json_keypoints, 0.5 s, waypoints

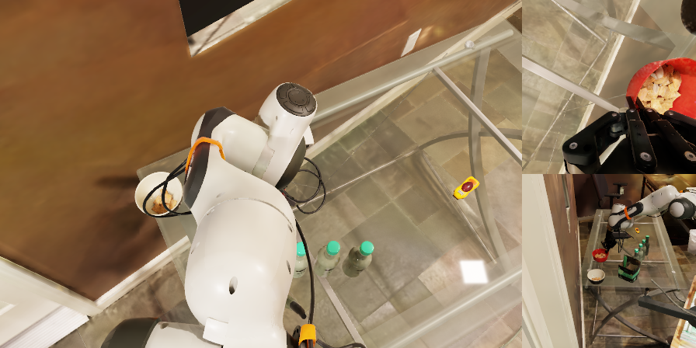R 714 -63 100, 11 25 -96, 42 87 27, 5. Camera 266 -104 958, 45 1 -89, 2 -100 -1
{"arm": {"points": [700.8, -93.1, 215.4, 708.7, -73.7, 96.6, 719.2, -52.0, 103.4]}}

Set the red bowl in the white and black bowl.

{"arm": {"points": [691.8, -28.5, 250.1, 695.0, -7.1, 131.7, 697.6, 12.3, 137.0]}}
